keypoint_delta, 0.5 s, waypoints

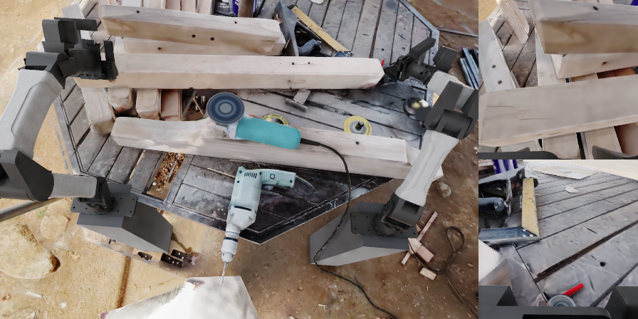R 592 885 782, -54 36 76, 81 -2 58, 35. L -394 687 584, 4 67 74, 100 1 -6, 74. Camera 901, 1 91 41, 100 -1 0

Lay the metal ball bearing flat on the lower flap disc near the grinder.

R486506502513498511495499496 L501500500500501499500501500
